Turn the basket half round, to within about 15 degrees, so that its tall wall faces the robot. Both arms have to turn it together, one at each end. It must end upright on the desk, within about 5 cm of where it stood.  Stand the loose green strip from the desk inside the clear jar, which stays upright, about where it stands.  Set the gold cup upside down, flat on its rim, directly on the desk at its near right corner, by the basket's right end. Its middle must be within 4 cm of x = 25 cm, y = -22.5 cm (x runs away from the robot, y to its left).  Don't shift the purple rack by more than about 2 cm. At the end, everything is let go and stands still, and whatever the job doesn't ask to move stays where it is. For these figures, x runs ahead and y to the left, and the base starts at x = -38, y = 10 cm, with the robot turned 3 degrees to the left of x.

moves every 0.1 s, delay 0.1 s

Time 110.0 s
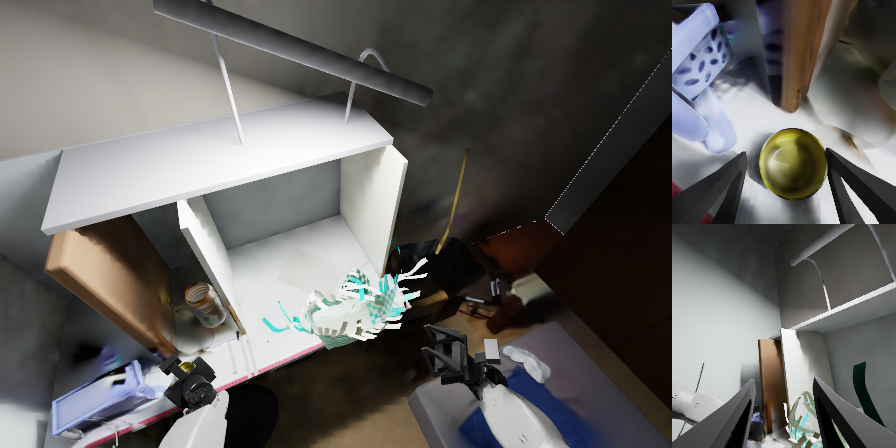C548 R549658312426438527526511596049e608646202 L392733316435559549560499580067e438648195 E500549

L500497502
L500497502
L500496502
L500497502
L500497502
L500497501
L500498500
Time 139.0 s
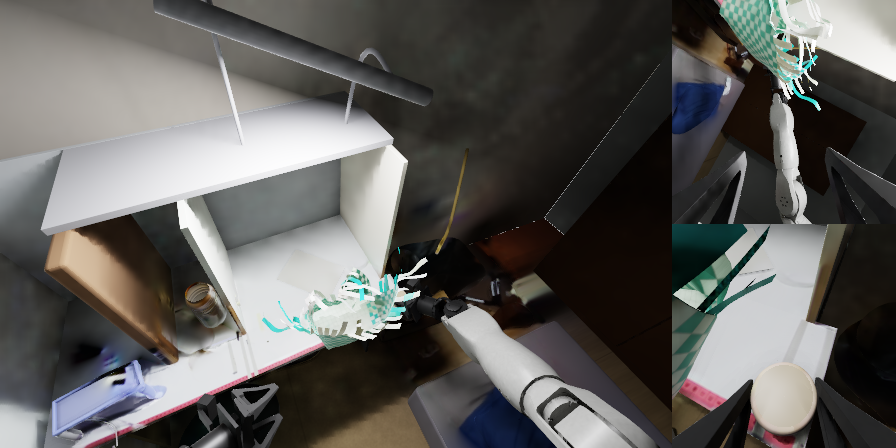C548 R553732376437553557567500574052e595639258 L474663284569536564496415552069e434623143 E500549

R499502502
R500504500
R500500500
R500500500500500500500
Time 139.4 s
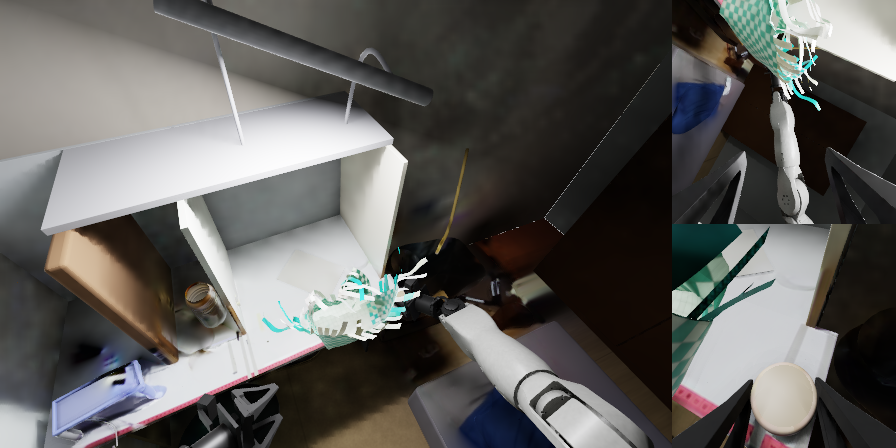C548 R553733378437553557567499575052e593639260 L474663284569536564496415552069e434623143 E500549

hold
hold
hold
hold
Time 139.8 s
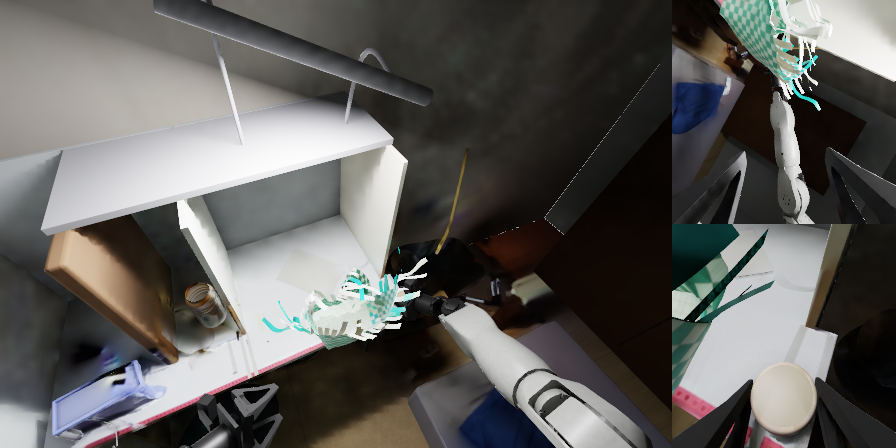C548 R552733378437552557567498575052e593639260 L474663284569536564496415552069e434623143 E500549

R501500499500500500521
R500499499500500500521
R500498500500500500514
R500497501
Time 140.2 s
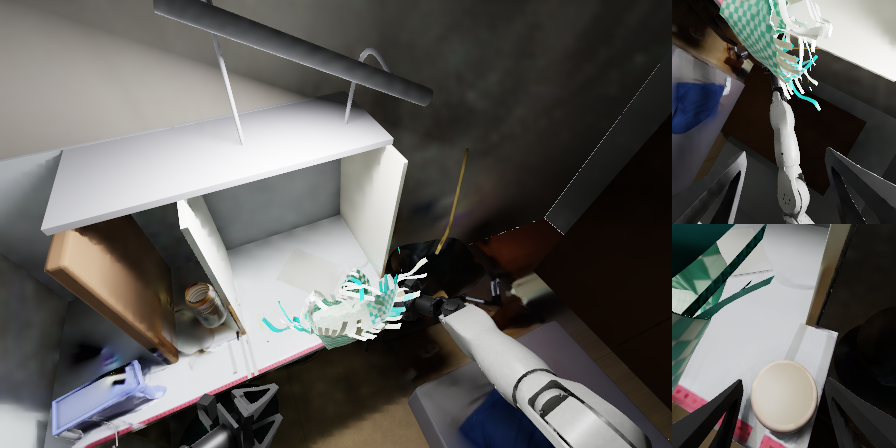C548 R553733378437553557567499575072e593639260 L474663284569536564496415552069e434623143 E500549

R501498501
hold
R500498500
R508489492
R516480485
R525477478
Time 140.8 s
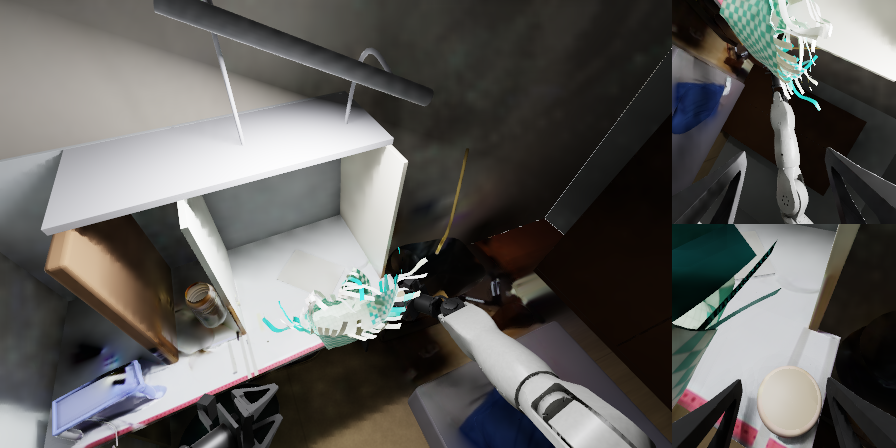C548 R550727377435551556565499576072e597639256 L474663284568536564496415552069e434623143 E500549

R536483476
R533482476
R529480477
R516485487
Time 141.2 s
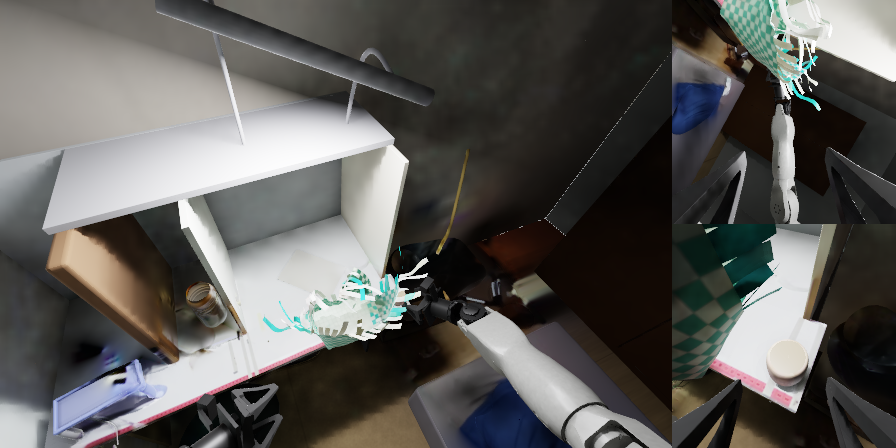C548 R563721368437553557566499575072e610640244 L474663284569536564496415552069e434623143 E500549

R508495495
R503499500
R500498501
R499497501
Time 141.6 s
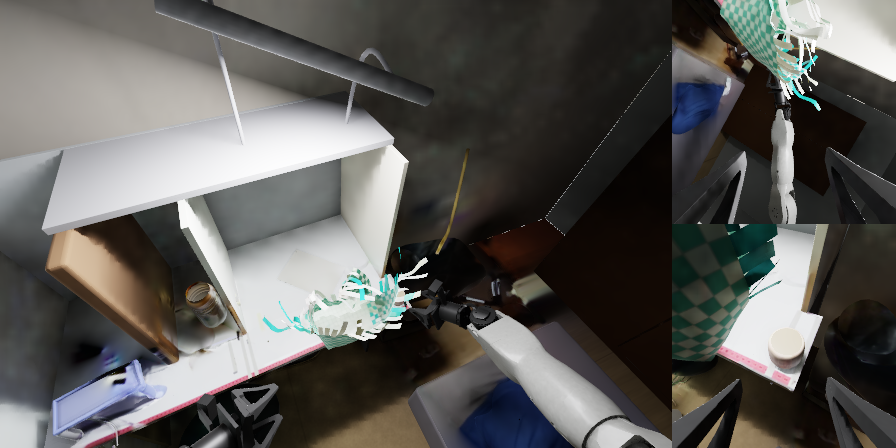C548 R565721366437553557566499575072e615639241 L474663284569536564496415552069e434623143 E500549

R500497501
R500497501
R500498501
R500498501
R500497501
R500498500
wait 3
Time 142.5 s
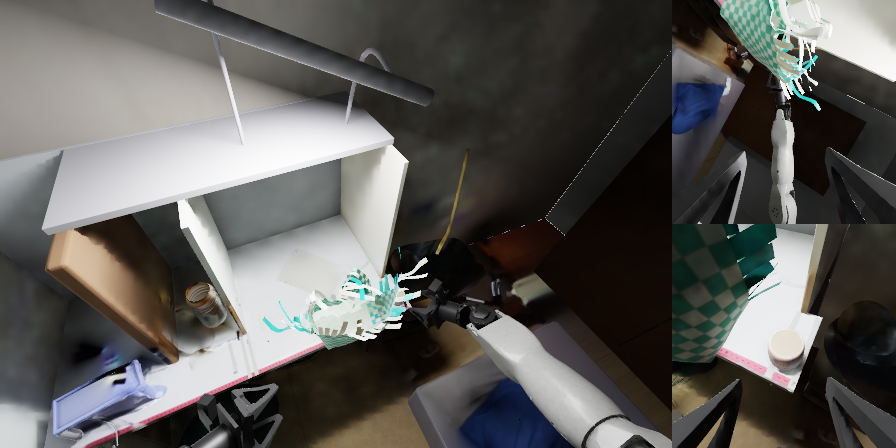C548 R565721366437553557566499575072e615639241 L474663284569536564496415552069e434623143 E500549

hold
hold
hold
R500498500
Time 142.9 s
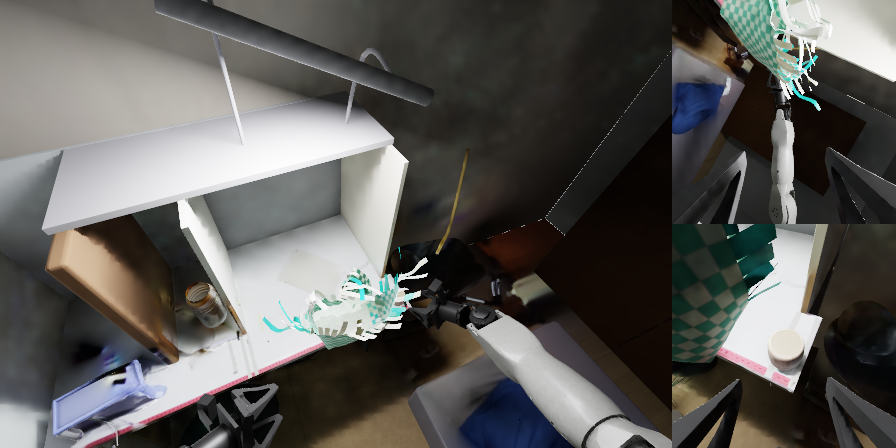C548 R565721366437553557566499575072e615639241 L474663284569536564496415552069e434623143 E500549

R500498500
hold
hold
R500498500
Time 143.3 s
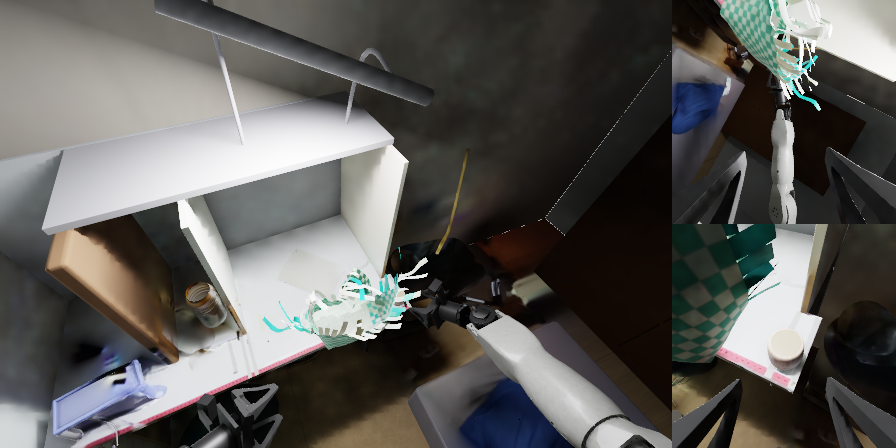C548 R565721366437553557566499575072e615639241 L474663284569536564496415552069e434623143 E500549

hold
R500498500
R500498500
R500498500
R500498500
R500498500
R500498501
done
